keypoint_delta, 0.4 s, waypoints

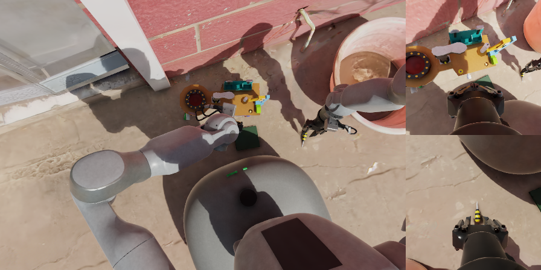R 472 1122 62, -4 94 -34, -98 3 19, 37. L 123 988 101, 24 96 16, 95 -20 -24, 0. Camera 1142, 0 100 5, 100 0 0

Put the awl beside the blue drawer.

R497507500465501511538499496 L501496499501500499502500499
